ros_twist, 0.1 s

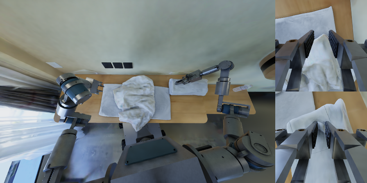R 477 -453 102, 10 49 -86, 85 -50 -18, 14. L 513 257 267, 26 5 -97, 87 -45 21, 31. Camera 246 20 874, 28 -6 -96, -21 -98 0

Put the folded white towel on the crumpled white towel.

right_twist: {linear: {x: 0.002, y: 0.004, z: 0.003}, angular: {x: 0.00, y: -0.03, z: 0.05}}
right_gripper: {position: 0.000}
left_twist: {linear: {x: 0.000, y: 0.000, z: 0.000}, angular: {x: 0.00, y: 0.00, z: 0.00}}
left_gripper: {position: 0.030}
